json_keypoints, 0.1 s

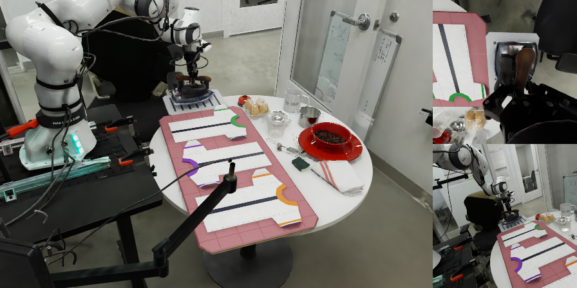R 603 410 125, -2 3 -100, 18 98 3, 26. Camera -33 -1011 894, 38 71 -59, 88 -47 0
{"arm": {"points": [605.9, 405.9, 245.1, 599.2, 386.9, 124.6, 607.3, 432.3, 125.8]}}

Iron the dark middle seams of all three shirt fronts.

{"arm": {"points": [616.1, 404.3, 238.2, 614.6, 395.1, 118.1, 618.0, 414.9, 118.2]}}
